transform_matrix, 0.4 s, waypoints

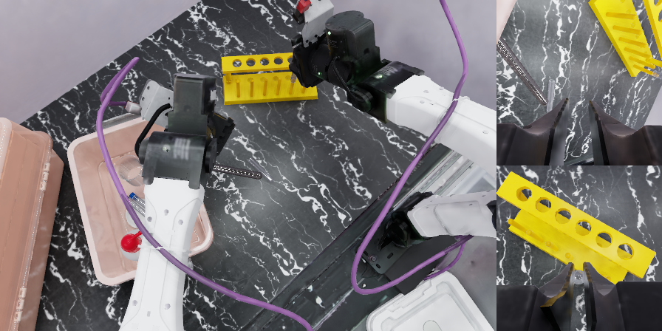R 405 -348 152, 84 -8 -54, -11 -99 -2, 10. L 386 -128 167, 46 -35 -82, 22 -85 49, 23. Camera 152 6 776, 23 -20 -95, -66 -76 1
right matrix: 0.533 -0.111 0.839 0.405 -0.078 -0.994 -0.082 -0.348 0.843 -0.021 -0.538 0.152; gripper: 0.010
left matrix: 0.862 0.218 0.458 0.386 0.400 -0.846 -0.351 -0.128 0.311 0.486 -0.817 0.167; gripper: 0.023

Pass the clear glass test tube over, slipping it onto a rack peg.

right matrix: 0.516 -0.130 0.847 0.409 -0.071 -0.991 -0.110 -0.357 0.854 -0.003 -0.520 0.159; gripper: 0.000
left matrix: 0.870 0.119 0.479 0.373 0.254 -0.940 -0.229 -0.148 0.423 0.321 -0.847 0.116; gripper: 0.022
